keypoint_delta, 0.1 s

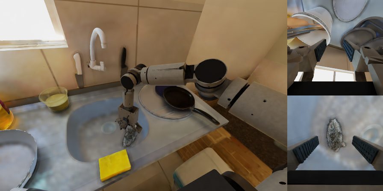R -35 537 353, 0 100 1, -90 0 44, 75. L -833 195 -80, -31 86 40, -68 9 -73, 41. Base. Head -24 39. Camera 484, 5 63 78, 100 -8 0

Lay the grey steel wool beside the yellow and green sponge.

R505530506495501502502501496 L500500500497500496503499503 B500500500 E500500
